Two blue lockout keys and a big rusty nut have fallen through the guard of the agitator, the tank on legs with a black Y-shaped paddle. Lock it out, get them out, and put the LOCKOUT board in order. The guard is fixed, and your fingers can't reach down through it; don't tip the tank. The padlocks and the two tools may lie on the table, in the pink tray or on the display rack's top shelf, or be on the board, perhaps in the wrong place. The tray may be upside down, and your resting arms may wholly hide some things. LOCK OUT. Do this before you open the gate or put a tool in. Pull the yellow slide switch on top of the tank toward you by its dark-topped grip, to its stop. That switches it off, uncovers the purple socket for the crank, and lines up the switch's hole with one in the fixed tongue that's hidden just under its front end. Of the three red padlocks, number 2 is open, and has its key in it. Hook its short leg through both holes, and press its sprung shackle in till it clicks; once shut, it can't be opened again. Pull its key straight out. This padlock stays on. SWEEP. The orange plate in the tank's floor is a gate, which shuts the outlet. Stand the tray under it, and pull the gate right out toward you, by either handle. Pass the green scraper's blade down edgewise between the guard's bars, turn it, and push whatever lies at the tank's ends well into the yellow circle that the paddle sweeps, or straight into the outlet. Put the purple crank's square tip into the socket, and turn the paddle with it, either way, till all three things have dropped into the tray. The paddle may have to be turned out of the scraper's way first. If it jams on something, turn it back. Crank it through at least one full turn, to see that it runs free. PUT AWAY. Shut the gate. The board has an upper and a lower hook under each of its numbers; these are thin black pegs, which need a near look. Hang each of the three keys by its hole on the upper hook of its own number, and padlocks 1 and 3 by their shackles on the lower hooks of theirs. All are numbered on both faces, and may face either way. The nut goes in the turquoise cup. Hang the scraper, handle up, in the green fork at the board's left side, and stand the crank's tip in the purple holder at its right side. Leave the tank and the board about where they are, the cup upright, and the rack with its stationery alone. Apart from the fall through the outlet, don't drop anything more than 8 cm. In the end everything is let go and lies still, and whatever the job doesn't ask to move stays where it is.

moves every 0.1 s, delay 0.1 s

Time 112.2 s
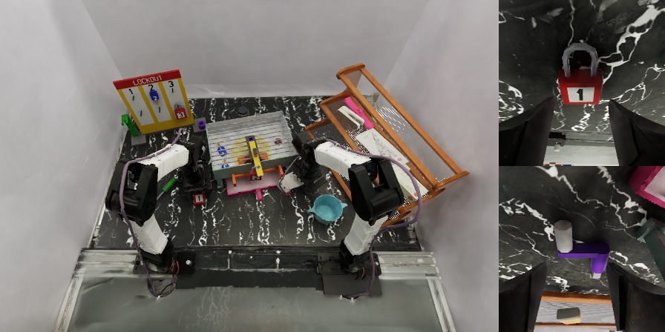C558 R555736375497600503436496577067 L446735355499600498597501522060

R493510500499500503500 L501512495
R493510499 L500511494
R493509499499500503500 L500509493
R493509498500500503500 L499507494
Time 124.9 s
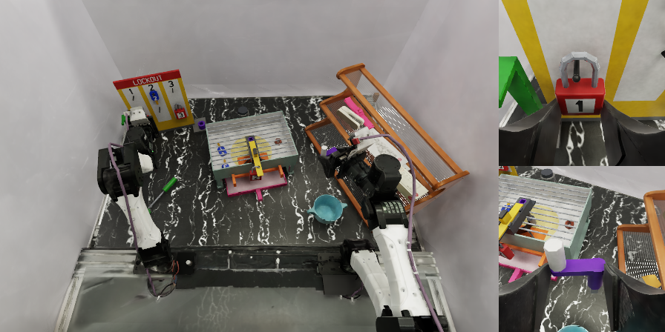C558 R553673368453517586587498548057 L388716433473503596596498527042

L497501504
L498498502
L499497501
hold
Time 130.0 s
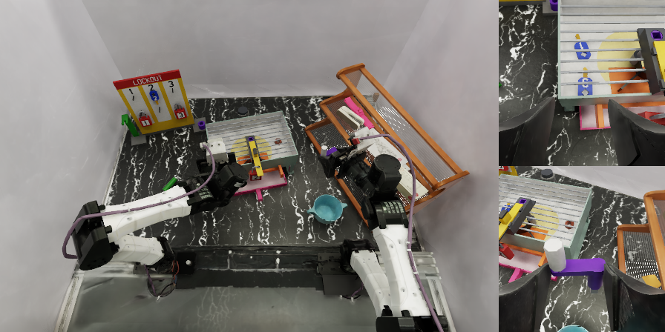C558 R553673368453517586587498548057 L472696366485535592598493519059

L510537482497496505500
L508535485498496505500
L502527488499496506500
L499523491500496506500
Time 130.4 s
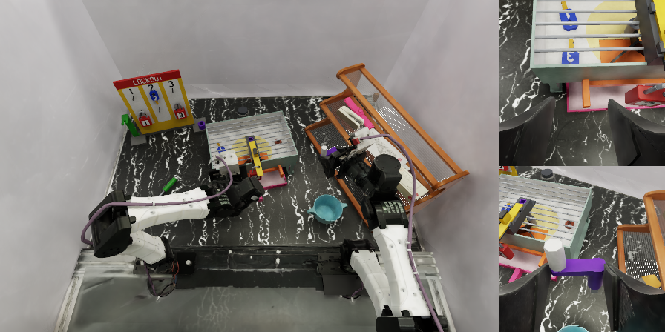C558 R553673368453517586587498548057 L479707361484540590598494520059

L496517493501497506500
L497517493501498506500
L496515493502498507500
L495513494502499507500
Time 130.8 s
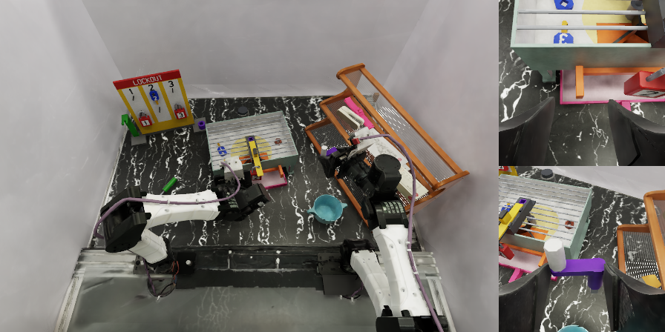C558 R553673368453517586587498548057 L481712360483542589597493522059

L494512495502499507500
L493510496502499507500
L493510496502499507500
L492511495502499507500
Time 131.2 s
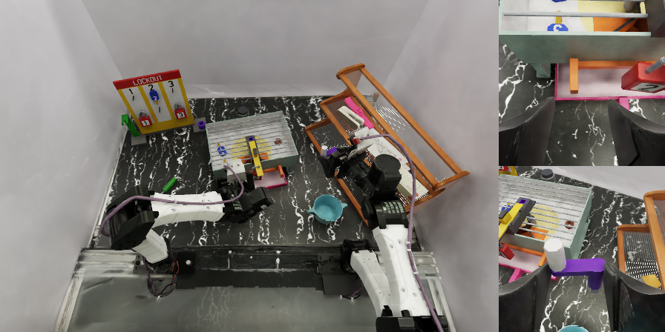C558 R553673368453517586587498548057 L483715360483542589597492522059

L492511495502499507500
L491508495502499507500
L489507496502499508500
L488505496502499508500
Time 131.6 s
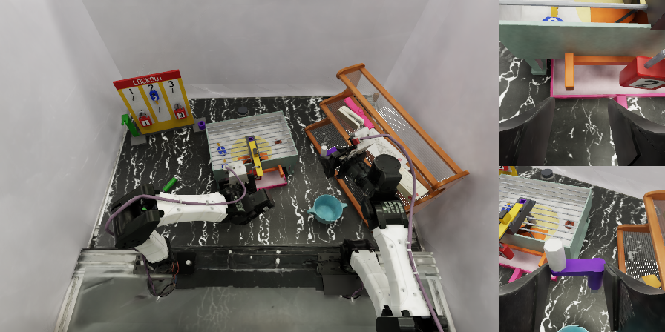C558 R553673368453517586587498548057 L484717359483543589597491522059

L488503496502500509500
L487503496502500509500
L487503496502500509500
L487503497502500509500
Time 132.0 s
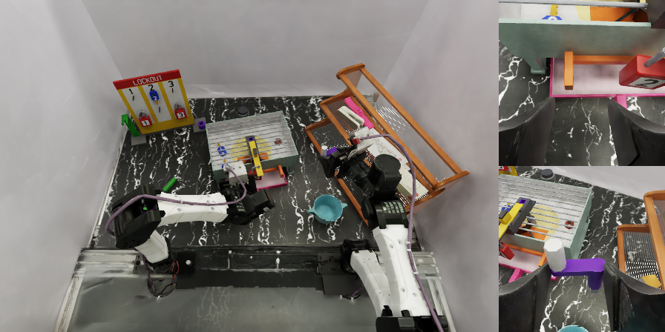C558 R553673368453517586587498548057 L484717359483542589597491522059

L487504497501499508500
L489504498500499507500
L493502499500500504500
L497501499
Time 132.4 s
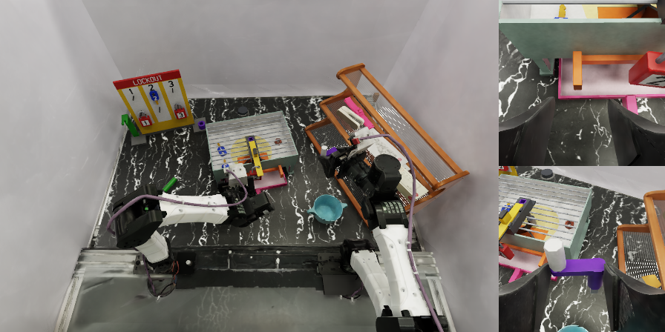C558 R553673368453517586587498548057 L481718359480539590597497523059

hold
L502498500
L502497500
L502498500
L502498500
L502498500
L502498501
L502498501
L502498501
L502498501
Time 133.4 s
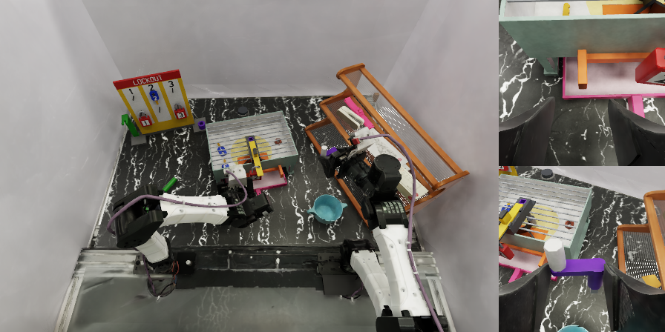C558 R553673368453517586587498548057 L481718358480539590597498523059

hold
hold
hold
hold
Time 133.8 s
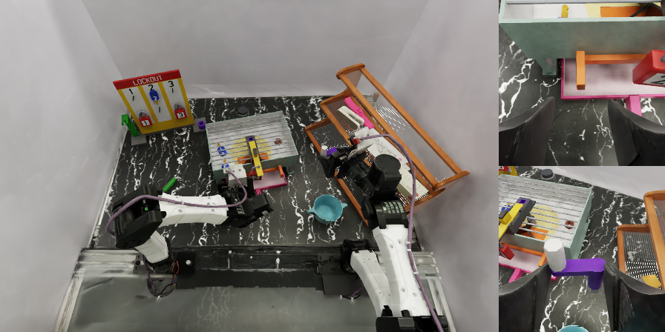C558 R553673368453517586587498548057 L481718359480539590597497522059

hold
L499503504499500500477
L499506508499500501477
L498507512499500501482
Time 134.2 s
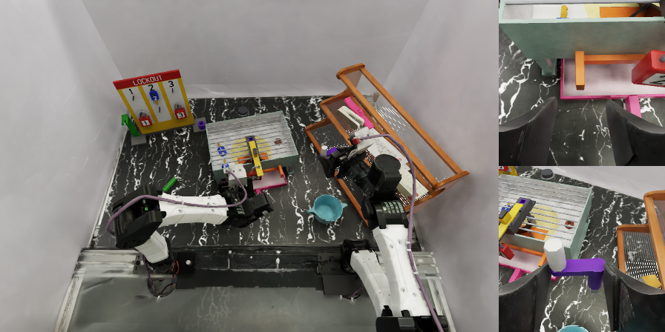C558 R553673368453517586587498548057 L482717359481539590598497522037

L498509512
L498509512
L500508510
L500508510497501500500
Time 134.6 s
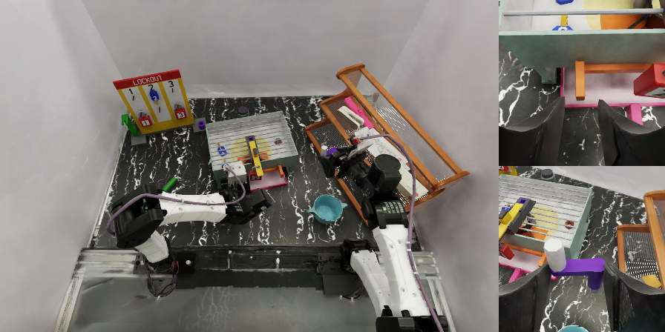C558 R553673368453517586587498548057 L481718362480537591597498522036

L500508510497501500500
L500508509497501500500
L500508506497501500500
L501508503497501500500
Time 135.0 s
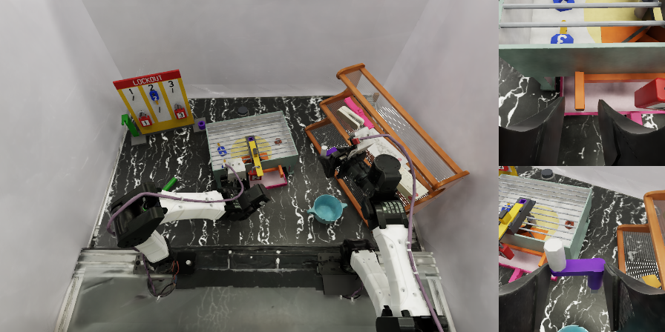C558 R553673368453517586587498548057 L480718365480538590597497523036

L501508501497501500500
L501508500497501500500
L500508500497501500500
L500508500497501500500
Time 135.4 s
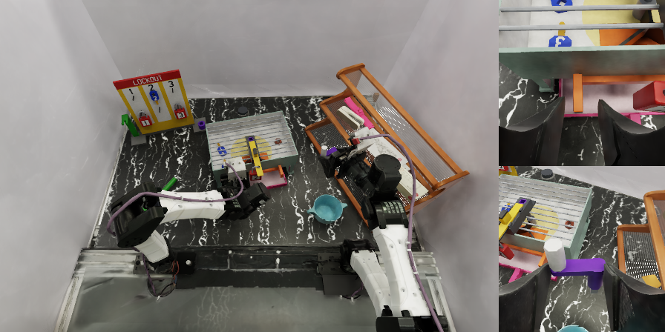C558 R553673368453517586587498548057 L481718365481538590598497522036

L500507500
L501505500
L501504500
L500503500
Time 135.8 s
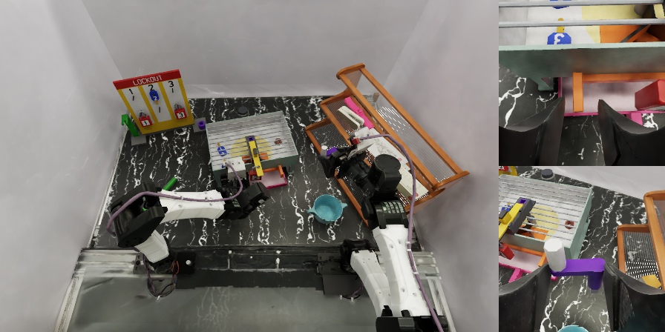C558 R553673368453517586587498548057 L481719365482540590598497521036

L500502500
hold
hold
hold
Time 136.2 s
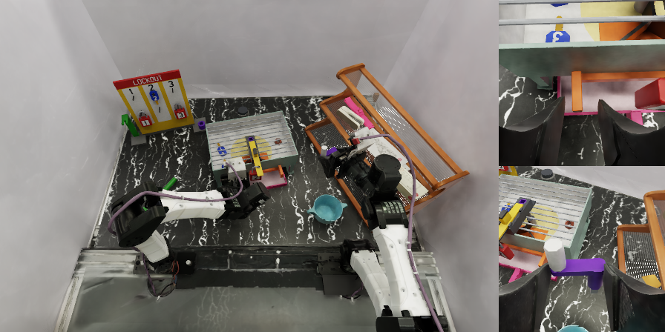C558 R553673368453517586587498548057 L481720365481540590598498521036

L499500500500500500464
L499500500500500500464
L499500500500500500475
L503499500500500499491
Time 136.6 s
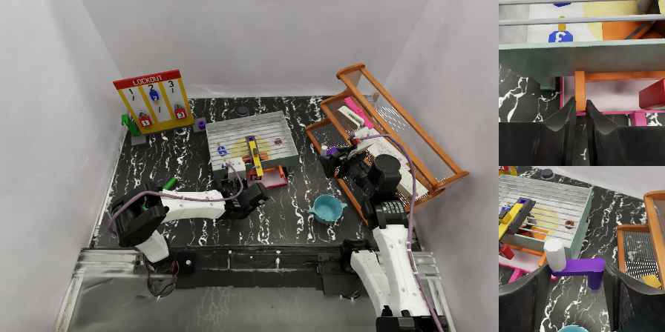C558 R553673368453517586587498548057 L480720365481540590598499521010

L503499500500500499490
L503499500500500499490
L503499500
L503499500
L503499500
L503499500
L503499500
L503499500
L503499500
L503499500
L505499491
L508499481
L509499473
L509499467
L507499474
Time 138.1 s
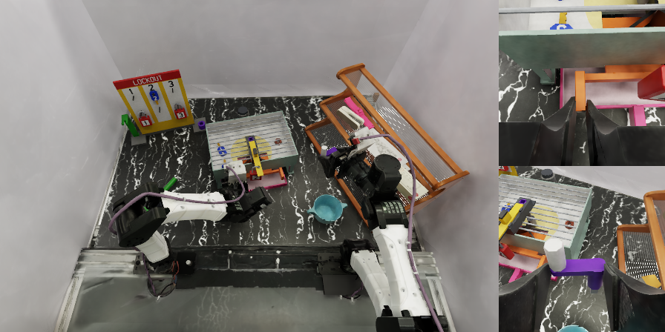C558 R553673368453517586587498548057 L481720361480539590597499522010

L507499475
L507498477
L507498477
L506498482
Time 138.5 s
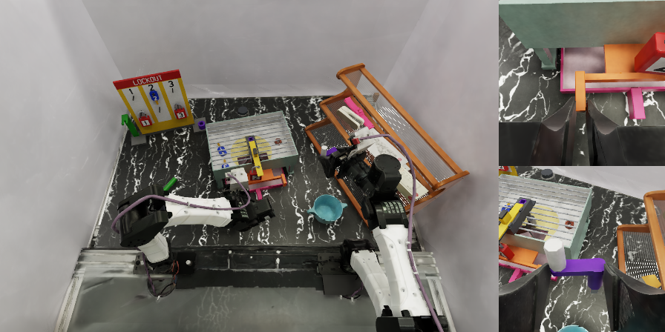C558 R553673368453517586587498548057 L482720355480539590597499523010

L505498484
L505498485
L506498485
L506498486
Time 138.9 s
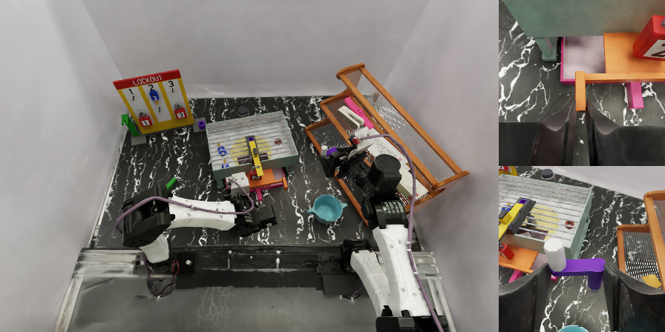C558 R553673368453517586587498548057 L483720352479539590597499523010

L506498487
L506498486
L506498487
L505498489
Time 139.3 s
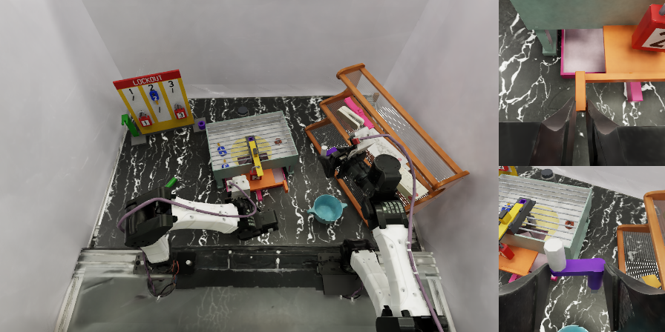C558 R553673368453517586587498548057 L483720349479539590597499523010

L505498492
L504498494
L504498494
L504498494
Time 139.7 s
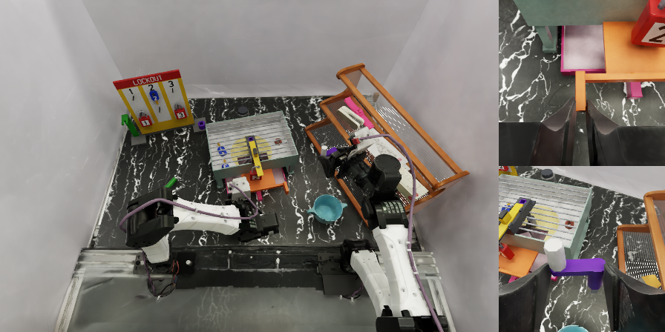C558 R553673368453517586587498548057 L484720348479539590597499523010

L504498495
L503498497
L503498497
L503498497
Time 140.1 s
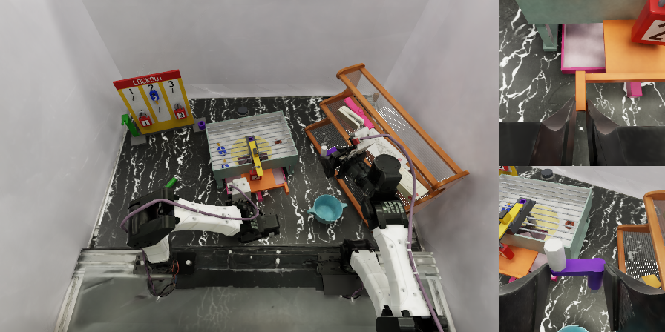C558 R553673368453517586587498548057 L484720348479539590597499523010

L503498497
L503498498500501499527
L503498498500501499527
L503498498500501499524
L499498502
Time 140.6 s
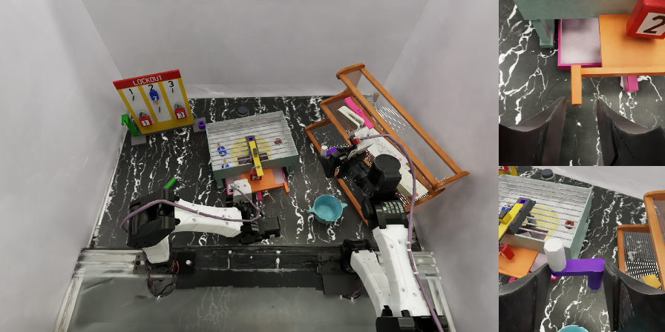C558 R553673368453517586587498548057 L486720346482541590598498521036

L496498505
L496498505
L496498504
L497498503
L497498503
L497497503
L498495504
